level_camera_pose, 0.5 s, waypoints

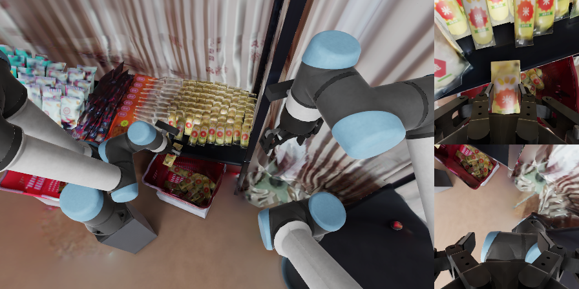R 185 521 294, 1 100 -3, 94 0 33, 85. L -171 894 475, 19 94 27, 88 -4 -48, 33. Camera 1397, 2 87 50, 100 -2 0
R546630324501600497594500533085 L457723369519594527588496452033

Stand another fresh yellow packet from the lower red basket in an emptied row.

L457697401528567569595490471032
